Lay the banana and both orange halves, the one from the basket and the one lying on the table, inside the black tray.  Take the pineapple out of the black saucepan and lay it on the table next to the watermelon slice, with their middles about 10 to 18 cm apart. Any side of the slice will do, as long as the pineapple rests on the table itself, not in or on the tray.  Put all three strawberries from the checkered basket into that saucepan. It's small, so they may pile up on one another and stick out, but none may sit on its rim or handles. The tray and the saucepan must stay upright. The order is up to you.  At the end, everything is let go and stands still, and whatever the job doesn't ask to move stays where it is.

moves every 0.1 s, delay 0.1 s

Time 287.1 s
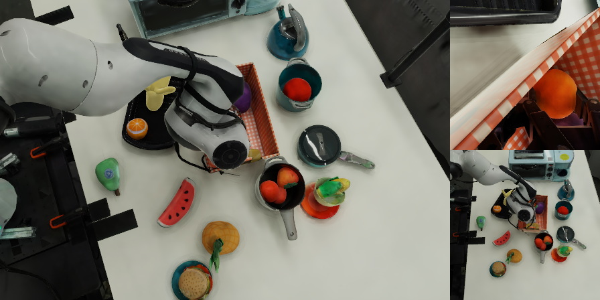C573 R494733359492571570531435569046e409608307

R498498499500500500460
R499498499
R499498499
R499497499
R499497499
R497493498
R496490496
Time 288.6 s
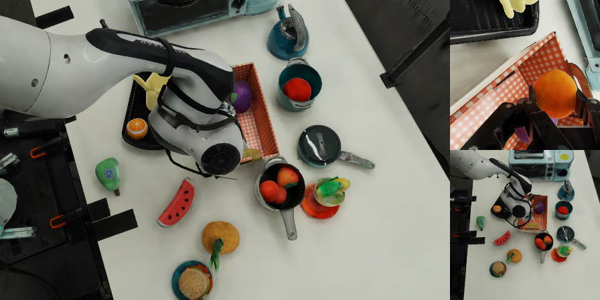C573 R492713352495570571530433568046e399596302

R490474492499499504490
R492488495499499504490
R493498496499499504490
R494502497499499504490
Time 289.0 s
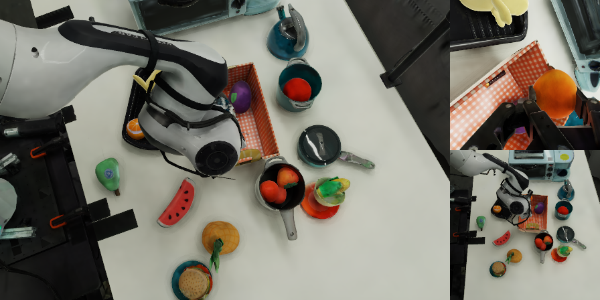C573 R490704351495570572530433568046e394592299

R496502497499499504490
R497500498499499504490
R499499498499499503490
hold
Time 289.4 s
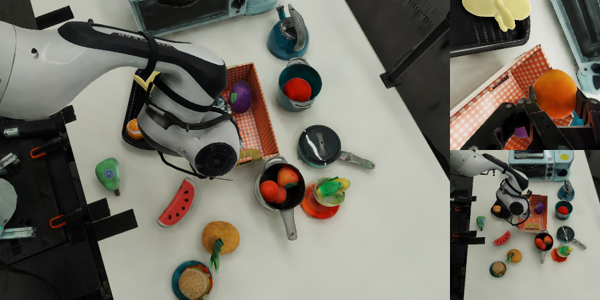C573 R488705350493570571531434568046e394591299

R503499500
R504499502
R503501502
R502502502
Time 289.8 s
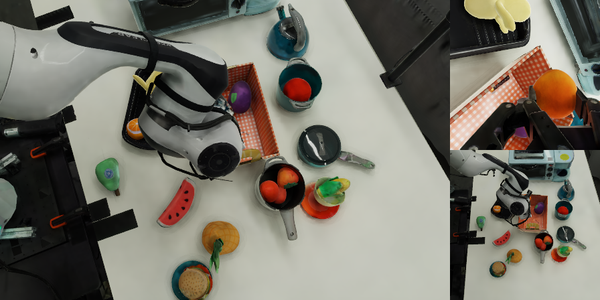C573 R489704350492570571532434568046e394591299

R501503501
R501503501
R501503500
R502503500
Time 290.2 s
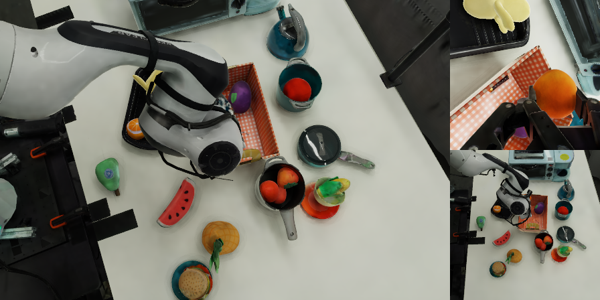C573 R489704350492570571531434568046e394592299

R501502500
hold
hold
hold
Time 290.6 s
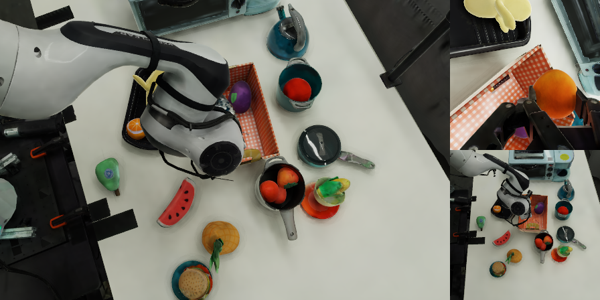C573 R489705350492570571532434569046e394592300

hold
R491497494495500499490
R482495488490500499490
R469492483484501498490
R457488482480501496490
R456486485483502496490
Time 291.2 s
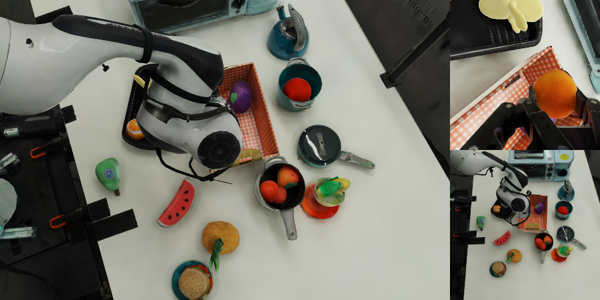C573 R486706347490577563531442576046e391590300

R451490485483502496490
R448497481482502495490
R454502481484502496490
R454510482484501496490
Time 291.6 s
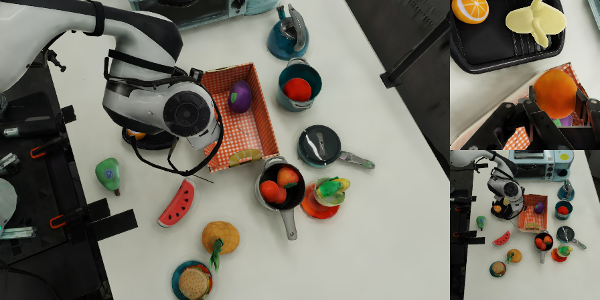C573 R476705343492588547529457586046e380583299

R455516482482501496490
R462516484485501496490
R464522487484501495490
R465526488483501495490
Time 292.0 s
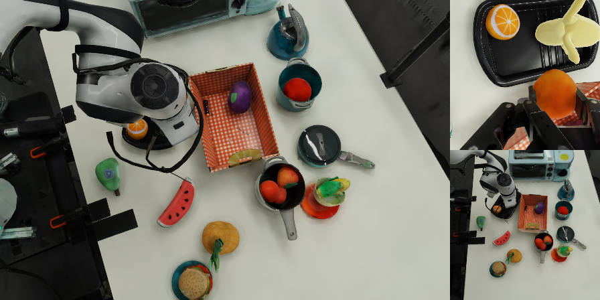C573 R465710338494595530529473592046e374580298

R470523489485501495490
R472527492484500495490
R477528493485500495490
R481527495486500496490
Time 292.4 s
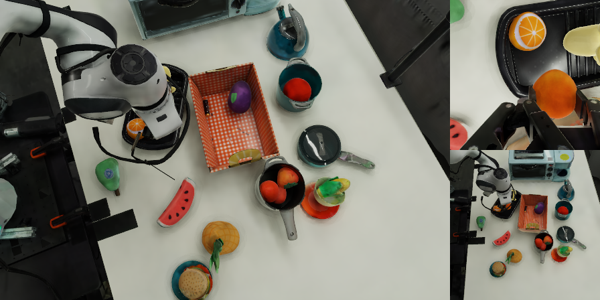C573 R458719335497599511528490595046e373580300

R487528498491500497490
R492527500495500498490
R496524500498500498490
R498521499
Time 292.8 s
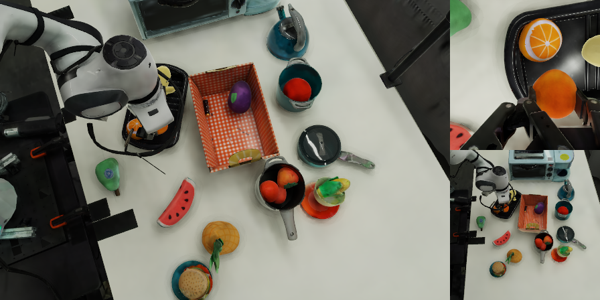C573 R455726334498600501529500596046e375582303

R498515500
R497512502
R497510503
R497510503
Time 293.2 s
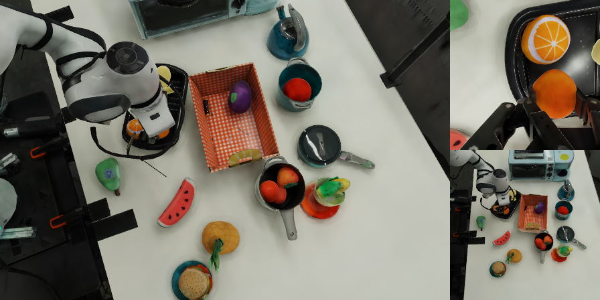C573 R455731333499600499529501596046e378583305

R497510504
R497509504
R497507504
R497506504
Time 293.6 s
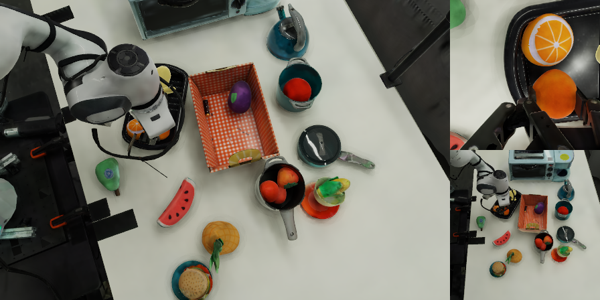C573 R455733333499600499528501596046e379584306

R497504504501500499518
R497503504502500499518
R497502504502500499518
R498501505502500499517
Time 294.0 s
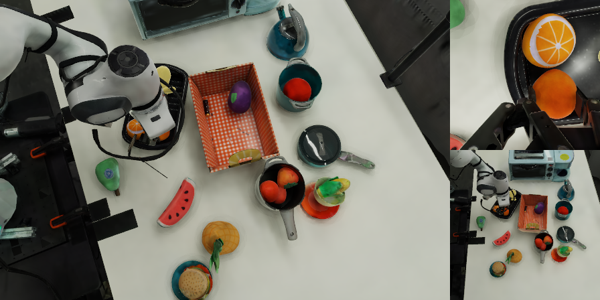C573 R455734333499600498528502596055e380585307

R497501505502500499509
R497501505
R497501503
R497501501
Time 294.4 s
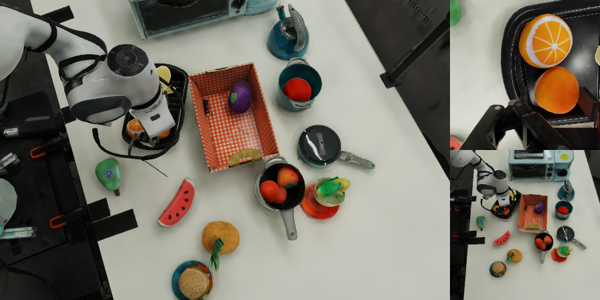C573 R455734334500600499528501596064e380585307

R498501499
R499500498
R499499498
hold
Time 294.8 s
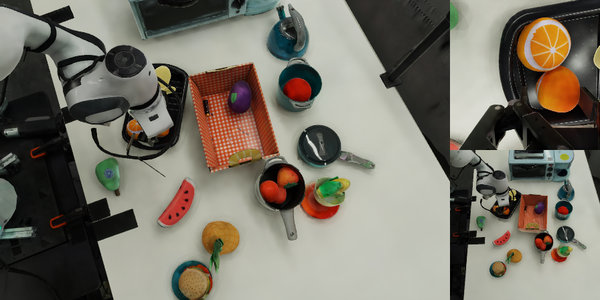C573 R454735334500600500529500596064e380585307

hold
hold
hold
hold
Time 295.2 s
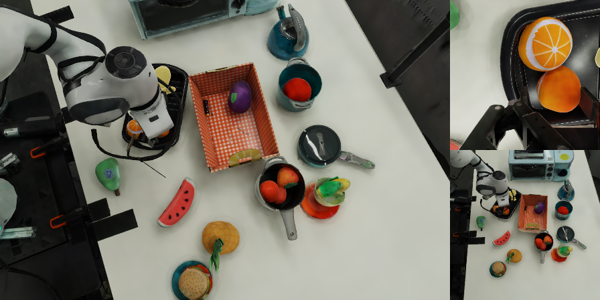C573 R454735334500600500529500596064e380585306

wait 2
R498490499
R497480499
R497466498
R496454498
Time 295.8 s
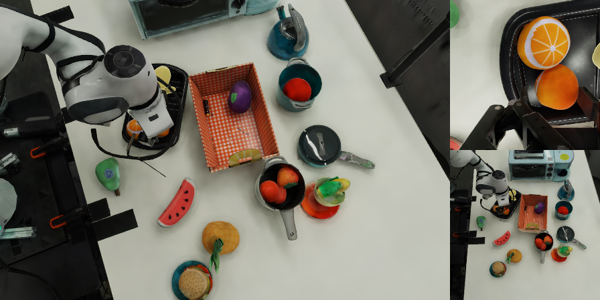C573 R454733334500600501528499596064e378584305

R494443495
R492437493
R486433491498501501514
R482432490497501501514
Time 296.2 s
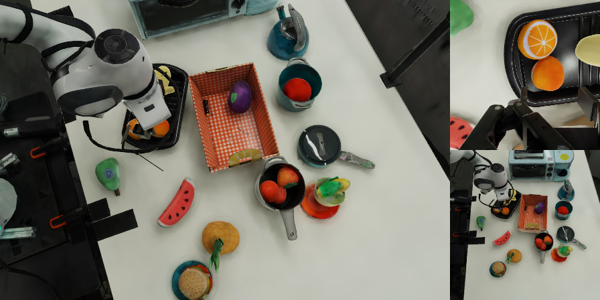C573 R454716335500600502527498596066e367579297

R480438489497502500518
R480444488497502500509
R482456489498502500511
R485466490497502500500
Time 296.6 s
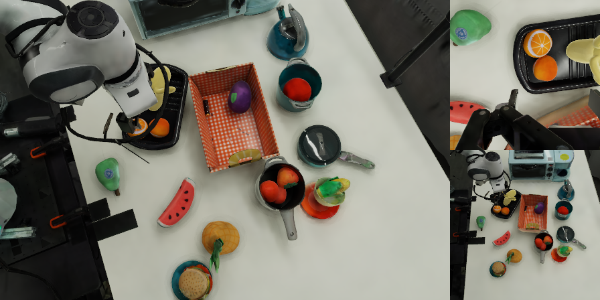C573 R450698333500600503527497596086e355575288

R489480491497502500500
R493491492496502500500
R496498493496502501500
R497501494496502501500
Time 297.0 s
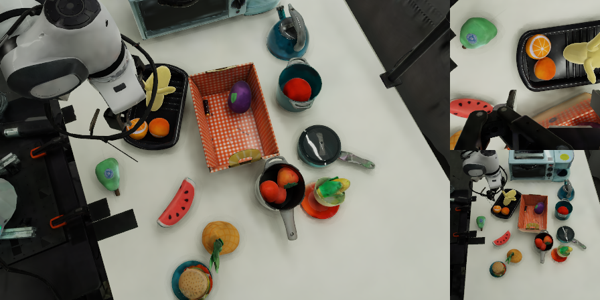C573 R447693333501600503527497596089e350575285

R499501494496502501500
R499500495496502501500
R500499496497501500500
R501499498
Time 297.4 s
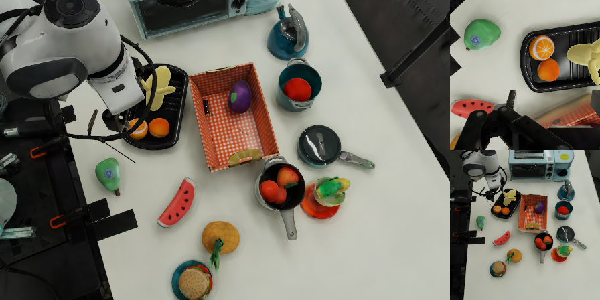C573 R447694331500600501528499596089e350575284

R501498500
R501498501
R501498502
R501498502
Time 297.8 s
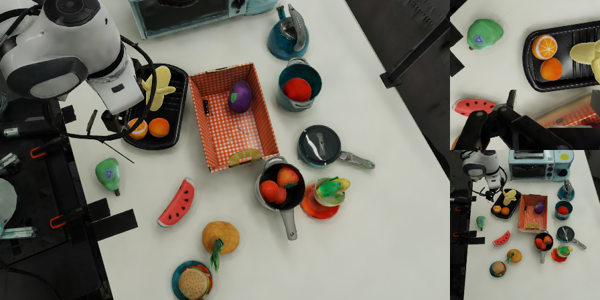C573 R447694331500600500528500596089e350575284

R501499502
hold
hold
hold
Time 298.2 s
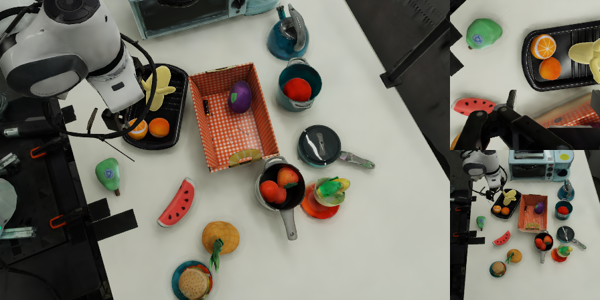C573 R447693331500600500528500596089e350575284

hold
hold
hold
hold
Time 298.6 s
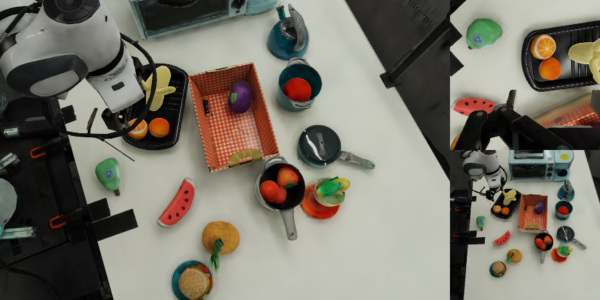C573 R447693331500600500528500596089e350575284

hold
hold
hold
hold
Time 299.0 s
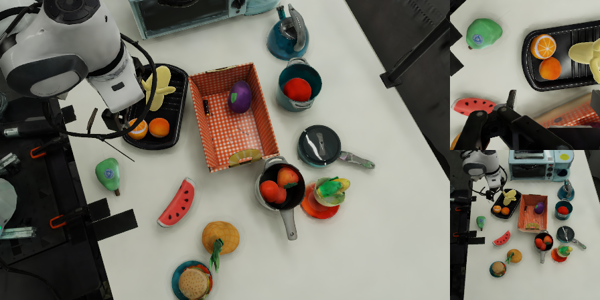C573 R447693331500600500528500596089e350575284

hold
hold
hold
hold
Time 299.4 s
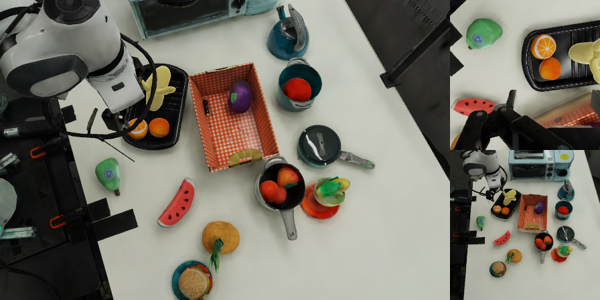C573 R447693331500600500528500596089e350575284

done
